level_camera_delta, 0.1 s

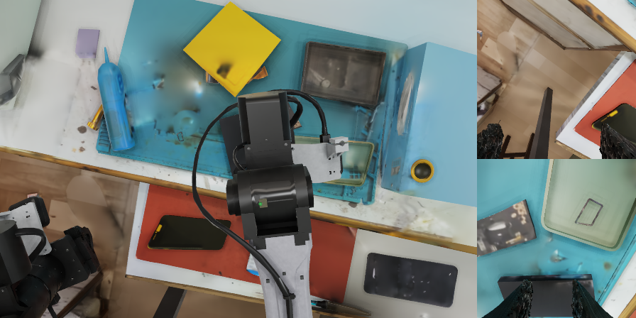R 16 725 -72, 3 100 9, 9 9 -99, 30. L -292 683 -211, -7 99 15, 92 1 39, 68. Camera 831, -5 99 -12, 100 5 0

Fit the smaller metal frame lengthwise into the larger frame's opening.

R456496498500440489495 L464502506499495499501
